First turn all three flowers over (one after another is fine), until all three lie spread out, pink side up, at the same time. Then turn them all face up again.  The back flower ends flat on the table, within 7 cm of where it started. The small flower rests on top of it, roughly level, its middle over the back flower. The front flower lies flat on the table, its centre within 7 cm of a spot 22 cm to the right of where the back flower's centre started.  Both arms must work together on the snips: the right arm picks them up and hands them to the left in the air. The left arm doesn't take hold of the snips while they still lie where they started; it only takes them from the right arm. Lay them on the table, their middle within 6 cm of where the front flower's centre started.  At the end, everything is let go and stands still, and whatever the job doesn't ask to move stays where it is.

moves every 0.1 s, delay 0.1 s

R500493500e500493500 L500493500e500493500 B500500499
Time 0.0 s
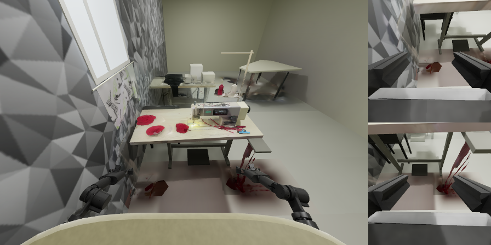C538 R601697373500566575600500500079e603641237 L396697373501566575600501498079e389641237 E500537

R500484502e500486501 L500485501e501486500
R500480502e500482501 L500481501e501482500
R500480502e499482501 L500481500e501482500
R500480502e499482501 L499481500e501482500
R500480501e500482500 L499481501e501482500
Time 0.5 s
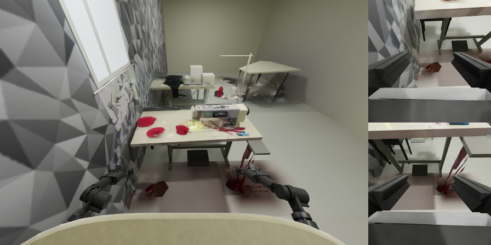C537 R604695374500566575600500500079e607640238 L399695373501566575600501498079e393640237 E500537

R500481501e500482500 L500482501e501482500
R500481502e500482501 L500482500e500482500
R500486502e500487501 L500487500e500487500
R501493501e500494500 L500494501e501494500
R500497501e499498500 Le501498500
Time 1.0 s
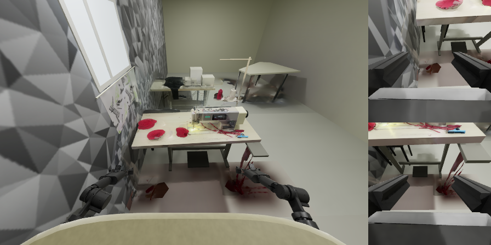C537 R604694377499566575600500502079e610639241 L400694373500566575600501499079e395639237 E500537

R500498501e499498501 Le501498500
R500498501e500498501 Le501498499
R500498502e500498501 Le501498499
R500498502
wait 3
R502498493499495499500 L500497493496500500496
R505498487499489499500 L501496486493500500500
R509497476498481498491 L501493472485500500488
R513497466496474496491 L502489460478500500491
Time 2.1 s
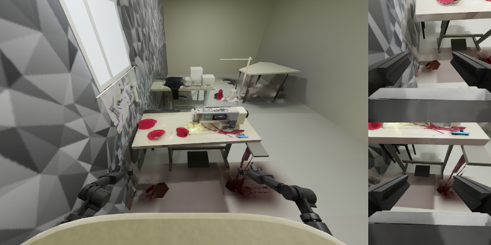C537 R606693374491567574599499514078e622636240 L401693368500573569600500500074e394639240 E500537

R515496463496471496487 L503485454475500500485
R516495462496471497495 L504485449473500500491
R516495461495472497492 L504483449473500500484
R515495462495472497494 L504483449473500500491
R513495463495472498490 L503483449472500500485
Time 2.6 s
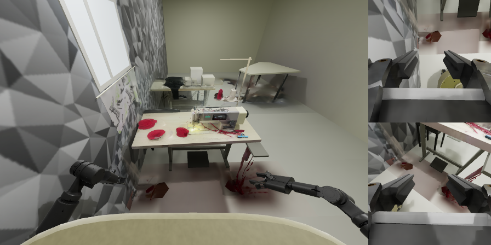C537 R613690354460573555577494564060e660614238 L402686342499596527600501500049e393636257 E500537

R514495463495472497494 L503483450472500500492e518486539
R514495462496472497491 L503483452475500500486e519488531
R514493463496472497494 L505484456477500500493
R514495463495473497491 L503489470484500500492
R515494465496472497495 L502493482490500500500
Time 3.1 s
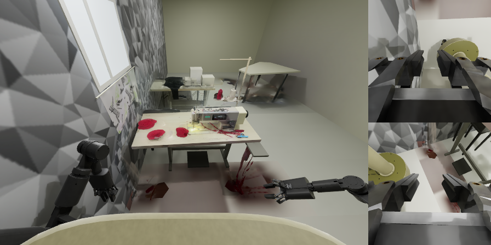C537 R621689332443580521532497595046e668604246 L403679317499598480600501500027e399630274 E500537

R511495474497479497494 L501497493495500500500
R507496483498487498500 L500498499
R503498492499494499500
R501499498
hold
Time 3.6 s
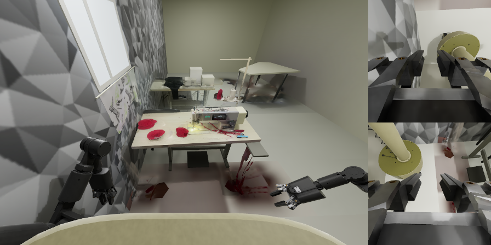C537 R625687322443582502504500600039e668601253 L404677313499596474600501501026e400629277 E500537

hold
B505498500
B509497500
B514496500
B517495500
B518494500
B518494500
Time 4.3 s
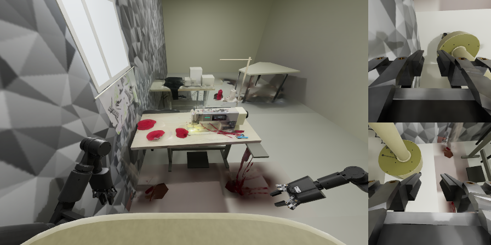C537 R623689323443582503505500600039e665603253 L401679315499596473600501500026e397631279 E500537

B518494500
B518494500
B518494501
B518494501
B518494500
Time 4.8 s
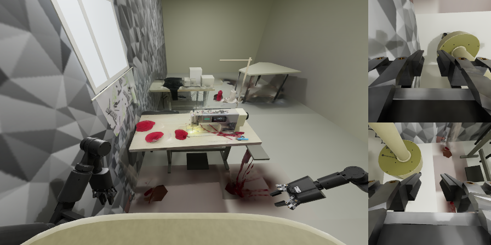C537 R624690324443582503505500600039e666604254 L402680318499596473600501499026e398632281 E500537

B518494500
B519495500
B519495500
B519495501
B518494501
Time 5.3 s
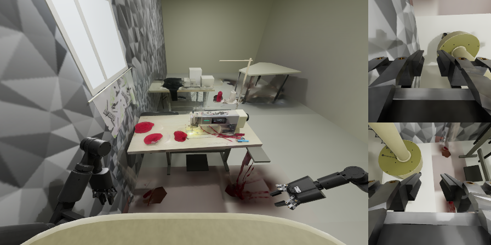C536 R622685322443582503505500600039e665599252 L401676316499596473600501499026e397627279 E500537

B518494501
B518494500
B518494500
B518494500
B518494500
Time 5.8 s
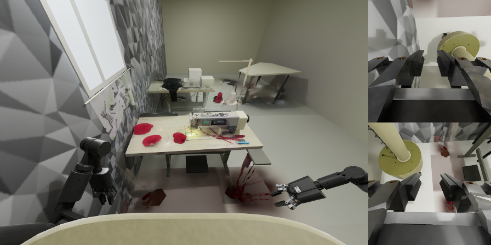C537 R622688322443582503505500600039e665602252 L401678314499596473600501500026e397630277 E500537

B518494500
B518494500
B518494501
B518494501
B519494501
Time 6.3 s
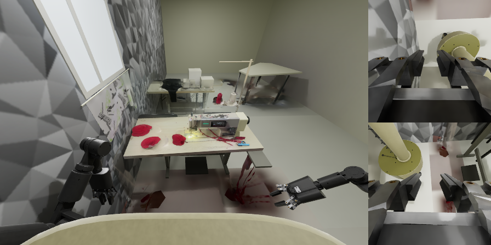C537 R625687322443582503505500600039e667601252 L403677315499596473600501499026e399629279 E500537

B519495500
B519495500
B518495500
B518494500
B518494500
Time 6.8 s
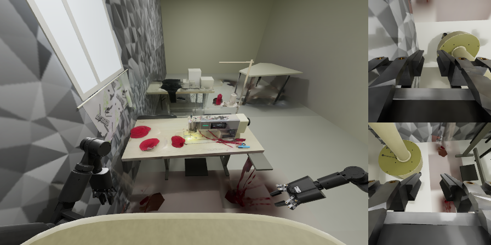C537 R625689324443582503505500600039e667603254 L403679316499596473600501500026e399631280 E500537

B518494501
B518494501
B518494500
B518494500
B518494501
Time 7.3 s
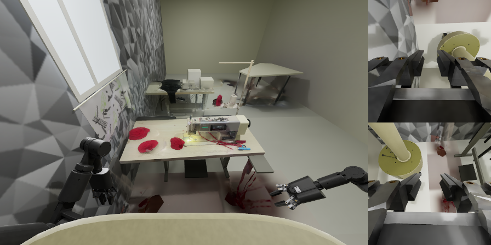C537 R622686322443582503505500600039e664600252 L400676315499596473600501499026e396628279 E500537

B518494501
B518494500
B518494500
B518494500
B519495501
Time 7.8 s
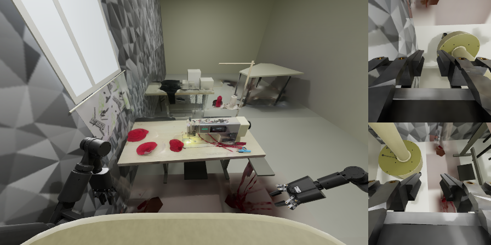C538 R623691320443582503505500600039e665605250 L401681314499596473600501499026e397633277 E500537

B519495501
B519495500
B518494500
B518494501
B518494501
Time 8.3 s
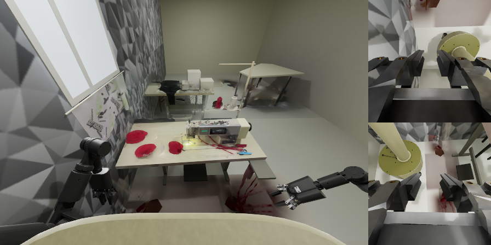C537 R619686322443582503506500600039e661600252 L397676317499596473600501499026e393628280 E500537

B518494500
B518494500
B518494501
B518494501
B518494500
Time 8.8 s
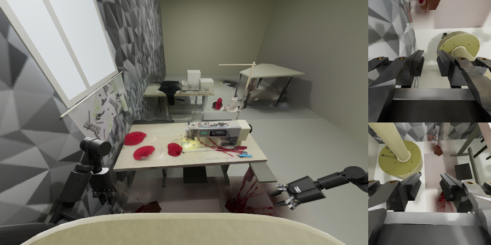C537 R622687322443582503504500600039e665601252 L400677314499596473600501500026e397629277 E500537

B518494500
B518494500
B518494501
B519495501
B519495500
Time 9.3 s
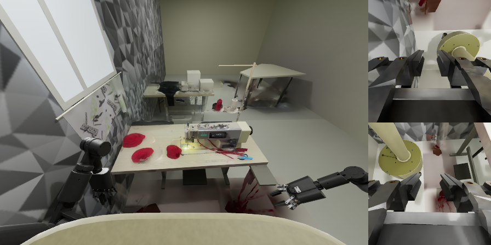C538 R623691322443582503505500600039e665605252 L401681316499596473600501499026e397633279 E500537

B519495500
B518494501
B518494501
B518494501
B518494500
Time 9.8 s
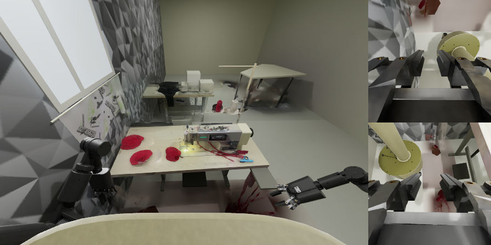C537 R623690322443582503506500600039e665604251 L401680316499596473600501499026e397631279 E500537

B518494500
B518494500
B518494500
B518494501
B518494501
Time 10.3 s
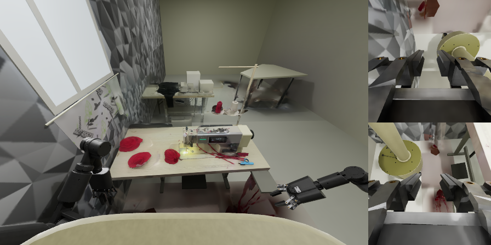C537 R622689321443582503505500600039e664603251 L401679315499596473600501499026e397631278 E500537

B518494501
B518494501
B518495500
B518495500
B518495500
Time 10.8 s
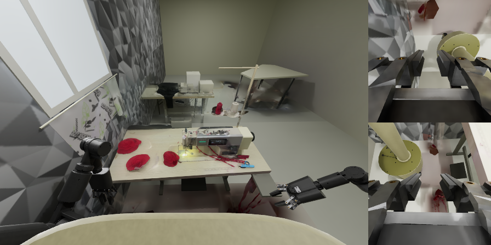C537 R622686320443582502504500600039e665600250 L400676312499596473600501500026e397628275 E500537

B519494501
B519494501
B519494500
B518494500
B518494500
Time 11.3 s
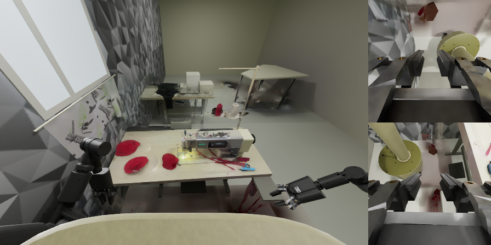C537 R626687325443582503505500600039e669601255 L405677318499596473600501499026e401628282 E500537

B518494501
B518494501
B518494500
B518494500
B518494501
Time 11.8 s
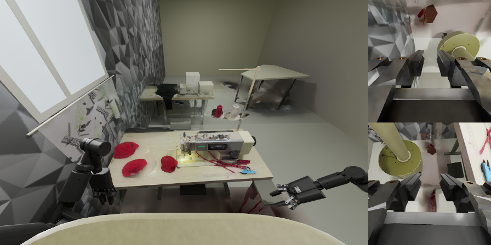C537 R624690321443582503505500600039e666604250 L402680314499596473600501499026e398631277 E500537

B518494501
B518494501
B518495500
B518495500
B518495500
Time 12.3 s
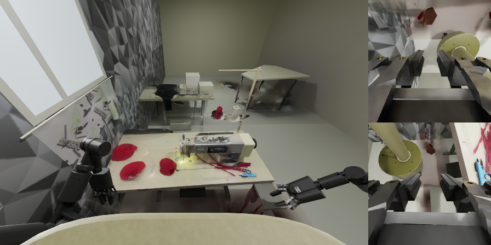C538 R622690318443582504506500600039e663604247 L400680314499596473600501498026e396632277 E500537

B518494500
B519494501
B519494501
B519494501
B518494500
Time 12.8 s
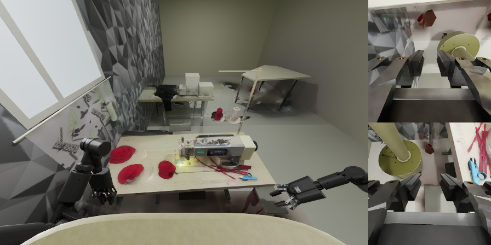C537 R624688321443582503505500600039e666601251 L402678315499596473600501499026e398629278 E500537

B518494500
B518494501
B518494501
B518494500
B518494500
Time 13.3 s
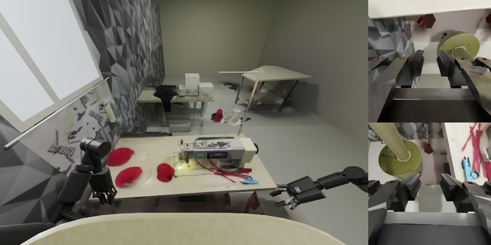C537 R625689323443582503504500600039e668603253 L404679315499596473600501500026e400631278 E500537

B518494500
B518495501
B518495501
B518495500
B518494500
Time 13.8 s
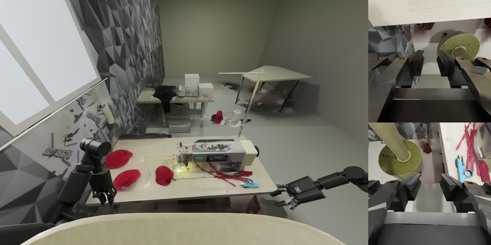C537 R621690322443582503506500600039e663604251 L399680317499596473600501498026e395632281 E500537

B518494500
B518494501
B519494501
B519494500
B519494500
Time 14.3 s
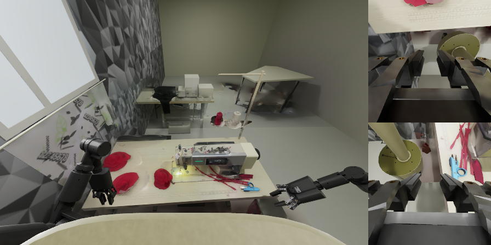C538 R620690318443582503505500600039e662604248 L398680313499596473600501499026e394632276 E500537

B518494501
B518494501
B518494500
B518494500
B518494501
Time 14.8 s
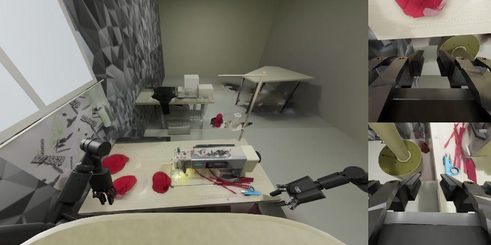C538 R623689321443582503505500600039e665603251 L401679315499596473600501499026e397631278 E500537

B518494501
B518494500
B518495500
B518495501
B518495501
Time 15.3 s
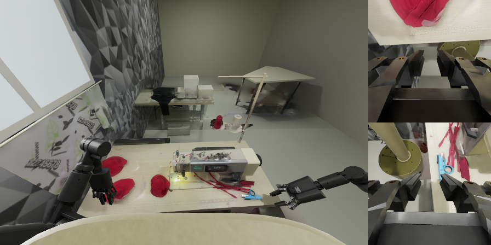C537 R621690320443582503506500600039e663604250 L400680316499596473600501499026e395632279 E500537

B518494500
B514495500
B509497500
hold
hold
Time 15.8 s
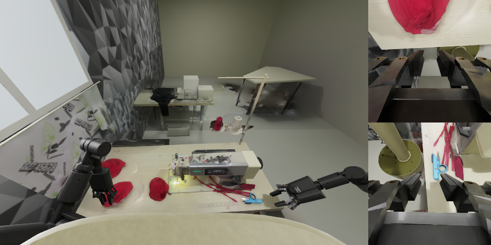C538 R621689317443582503505500600039e664603247 L400679310499596473600501499026e396631274 E500537

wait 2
L504501501501506499500
L508502502503511499500
L515503504505523498500
L522505507506534497500
L527507508507541497500
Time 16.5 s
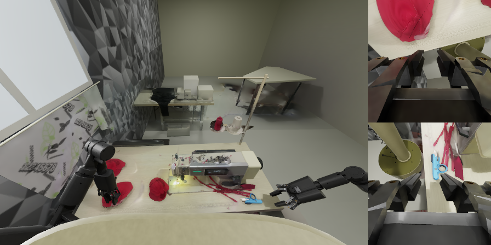C538 R621689317443582503505500600039e664603247 L406680312496598479596498472026e395632272 E500537

L530507509509546497500
L531508509509547497500
L530508509508546497500
L530507509508546497500
L531507509509547497500
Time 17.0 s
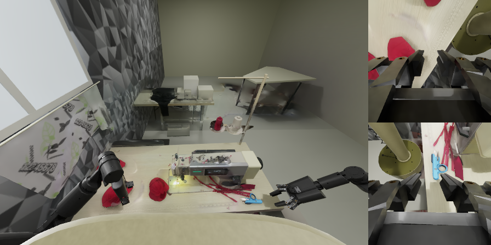C538 R621689317443582503505500600039e664603247 L422685317493600501540504409026e387632271 E500537

L531507509509547496500
L530507509508546496500
L528507509508543497500
L527506508508540497500e489497497
L524512507506529498500e500504492
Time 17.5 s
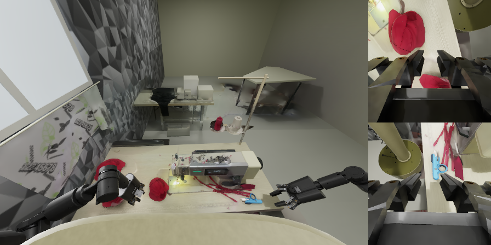C538 R621689317443582503505500600039e664603247 L438689322509598517456519412026e376629273 E500537

L523518506504520498500
L516518504502511499500
L510515503e515510489
L505508501e514509489
L503502499
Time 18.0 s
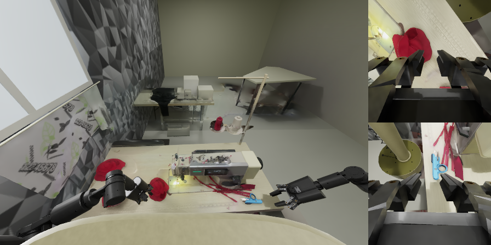C538 R621689317443582503505500600039e664603247 L447697324516597518435524428026e377631270 E500537

hold
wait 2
L501507501
L502514503
L502519504
L503521504499500500500e513508489
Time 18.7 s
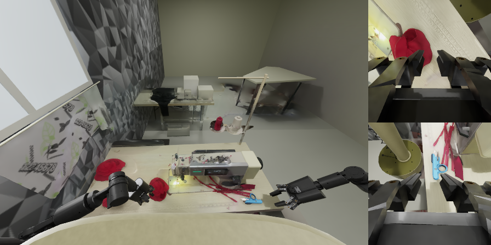C538 R621689317443582503505500600039e664603247 L447701325516597518436524427026e379632268 E500537

L503516503e515508488
L504512501
L502509501
L501508501
L501505501
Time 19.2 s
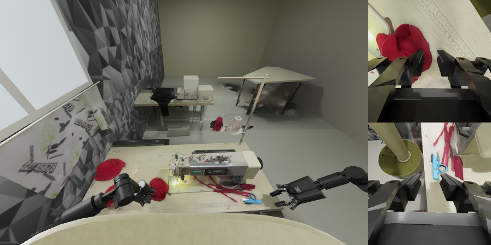C538 R621689317443582503505500600039e663603247 L448709326515597517436523427026e383635265 E500537

L501501501e505502496
L500501501500500500474e504502496
L501501500500500500474
L498500501501499500484
L498498499500500500492
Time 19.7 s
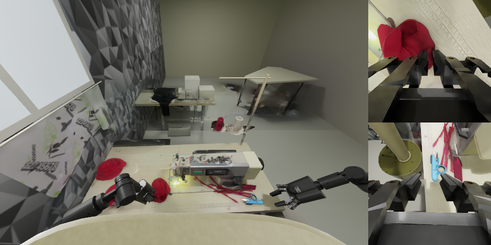C538 R621689317443582503505500600039e664603247 L450708327517597518436525427008e385635264 E500537

L499500499499500500492
L500500500500500500492
hold
hold
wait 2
L499492501498498501492
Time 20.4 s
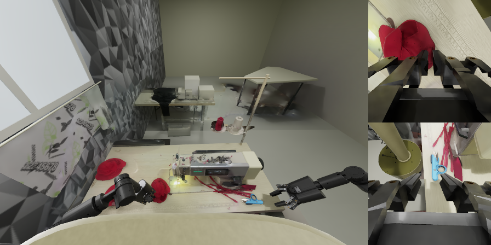C538 R621689317443582503505500600039e664603247 L449708327517597518436525427008e385635265 E500537

L498484503497497502492
L497468508494493505492
L496456510492490506492
L496451514492480505492
L494453513492469504492
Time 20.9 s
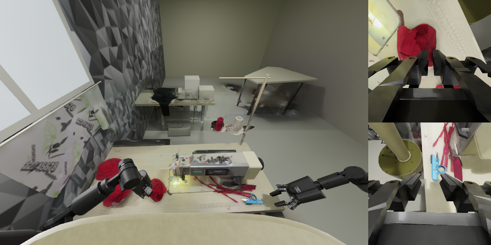C538 R621689317443582503505500600039e664603247 L446695330506599509447511416008e393631274 E500537

L494462512495462501492
L494469511497457500492
L494473509497456500492
L494472510498456500492
L495477510498461499492e511487513
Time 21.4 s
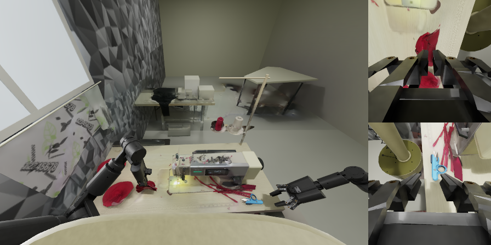C538 R621689317443582503505500600039e664603247 L442677335500600502521502402008e409625283 E500537

L496482509498467499492e502487514
L497487509498473499492
L498491509499476498492
L498495510499476498492
L498496512499474497492e494493508
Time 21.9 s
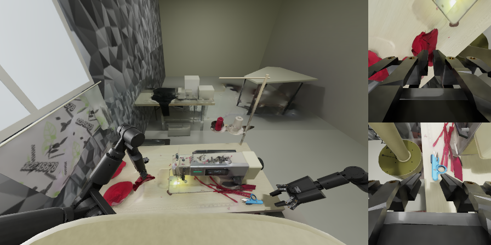C538 R621689317443582503505500600039e664603247 L440669340501600499572498431008e414620287 E500537

L498497517500466496492e492493508
L497499522500460495492
L498499523499457494492
L498498524499456494492e501494505
L498498525500457494492e496496505
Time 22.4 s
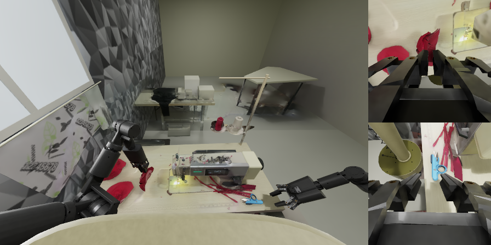C538 R621689317443582503505500600039e664603247 L439669350510599502599490496008e416618290 E500537

L498498526501457494492
L500500536504459492492
L504501546508462490492e499501498
L506501550511468491492e493505496
L506502551513474492492
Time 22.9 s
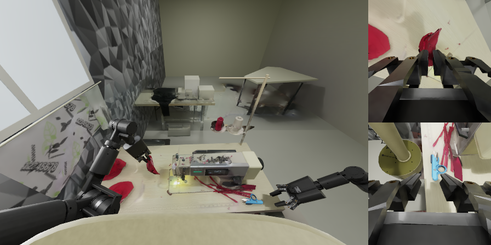C538 R621689317443582503505500600039e664603247 L441668370518596521570472565008e417617290 E500537

L505502551514475492492
L505502551514474491492
L507502550513476491492e497504496
L506502549513477492492e494501501
L504501536510484496492
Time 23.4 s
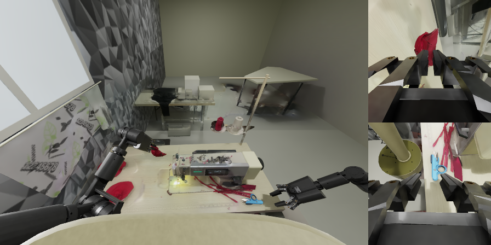C538 R621689317443582503505500600039e664603247 L444670398515584552526446580008e418619287 E500537

L502501522506490498492
L502499511503495498492e495499503
L501499503e491500502
hold
hold
